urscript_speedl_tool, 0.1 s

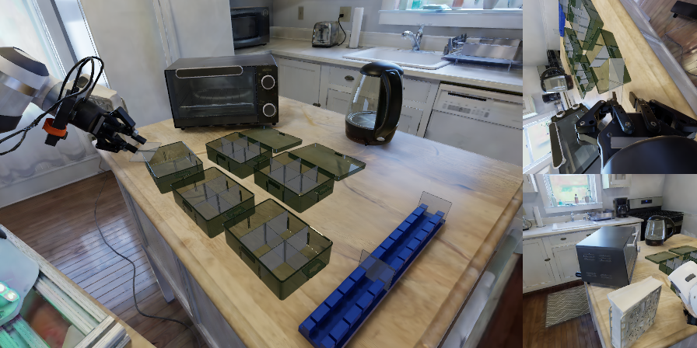R -349 325 668, 76 65 2, -65 76 -2, 35. Camera 384, -2 54 84, 100 4 0

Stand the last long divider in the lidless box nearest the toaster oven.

speedl(in_tool([0.001, -0.003, 0.009, 0.02, 0.03, -0.01]), a=5)
rq_move(152)
